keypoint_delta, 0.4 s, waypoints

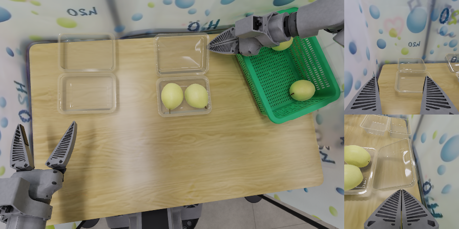R 193 640 305, -59 80 12, -4 -17 98, 0. L -265 555 29, -6 39 92, 100 0 7, 119. Base. Camera 712, 10 99 12, 100 -10 0

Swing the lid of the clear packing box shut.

R504460470494495474493498483 L500500500496500499505500500 B500500500
